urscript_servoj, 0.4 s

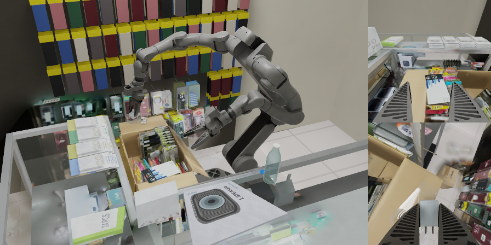R joints 27 -60 -84 -83 74 -71 3, 585 -376 250, 23 -1 -97, 42 -90 11, 45. L joints 95 4 4 -172 -6 65 10, 412 211 396, 88 0 -47, 1 -100 0, 99. Camera 898 1486 1443, -28 -78 -56, -94 34 0
servoj([0.4674, -1.0413, -1.4683, -1.4437, 1.2966, -1.2460, 0.0589]) # right
rq_move(160) # right
servoj([1.6530, 0.0670, 0.0639, -3.0057, -0.1102, 1.1312, 0.1786]) # left
rq_move(45) # left

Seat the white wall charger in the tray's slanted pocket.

servoj([0.4663, -1.0093, -1.4821, -1.4116, 1.3068, -1.2165, 0.0491]) # right
rq_move(170) # right
rq_move(43) # left
